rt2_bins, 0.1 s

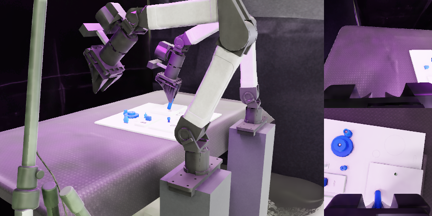R 340 -202 71, 37 5 -93, 14 -99 0, 13. L 311 266 199, 75 -1 -67, 0 -100 1, 28. Camera -328 951 382, 51 -82 -25, -85 -53 0

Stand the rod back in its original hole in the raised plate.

0 128 128 128 128 128 128 255 128 128 128 128 128 128 161
